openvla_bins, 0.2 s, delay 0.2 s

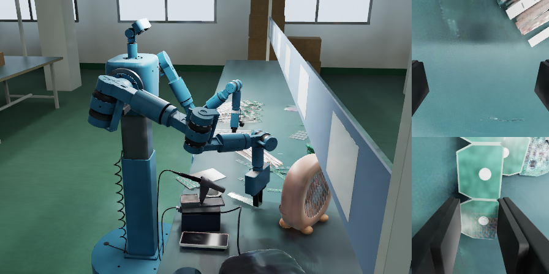R 217 271 1668, 5 92 39, 56 -35 75, 23. L 162 -12 2318, -4 93 35, -11 35 -93, 72. Camera 862, 0 -94 -34

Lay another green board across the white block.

124 121 140 128 131 130 61 128 128 128 128 128 128 255
